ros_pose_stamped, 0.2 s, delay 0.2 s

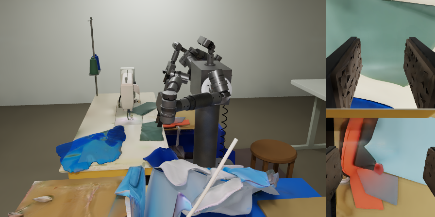R 170 -531 356, 35 0 -94, 0 -100 0, 61. L 294 232 320, 22 -13 -97, -14 98 -17, 31. Camera 429 1714 951, -10 -93 -34, -99 11 0
right_pose: {position: {x: 0.1697, y: -0.5314, z: 0.3557}, orientation: {x: 0.984, y: 0.000, z: 0.177, w: 0.001}}
right_gripper: {position: 0.0607}
left_pose: {position: {x: 0.2939, y: 0.2324, z: 0.3202}, orientation: {x: -0.081, y: 0.988, z: -0.075, w: 0.108}}
left_gripper: {position: 0.0305}

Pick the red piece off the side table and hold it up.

right_gripper: {position: 0.0601}
left_pose: {position: {x: 0.2930, y: 0.1595, z: 0.3807}, orientation: {x: -0.052, y: 0.979, z: -0.183, w: 0.071}}
left_gripper: {position: 0.0298}
